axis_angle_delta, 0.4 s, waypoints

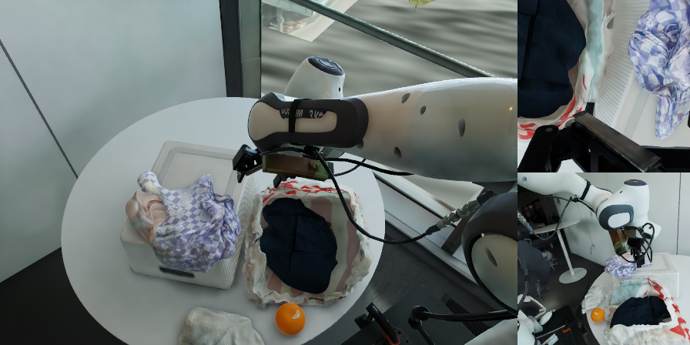R 552 49 272, 16 31 -94, 38 86 35, 88. Camera 60 336 969, 56 -33 -76, -51 -86 0

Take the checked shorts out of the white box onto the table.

position: 9.2 7.5 -0.2; rotation: 0.57 -0.10 0.82 9.8
